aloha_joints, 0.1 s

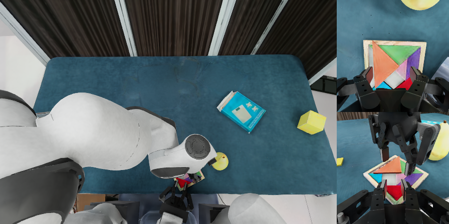R joints 126 17 -27 -164 -61 126 129, 143 -47 42, 83 -25 -49, -28 -96 1, 27. L joints 6 15 -54 -155 32 159 -63, 212 -73 38, -4 1 -100, -86 -50 3, 66. Camera 103 -9 866, 40 2 -91, 3 -100 -1
[0.098, 0.262, -0.946, -2.709, 0.555, 2.779, -1.106, 0.78, 2.203, 0.290, -0.477, -2.869, -1.059, 2.194, 2.257, 0.32]

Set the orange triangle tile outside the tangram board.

[0.068, 0.226, -0.916, -2.737, 0.611, 2.821, -1.165, 0.78, 2.191, 0.311, -0.485, -2.874, -1.068, 2.230, 2.257, 0.31]
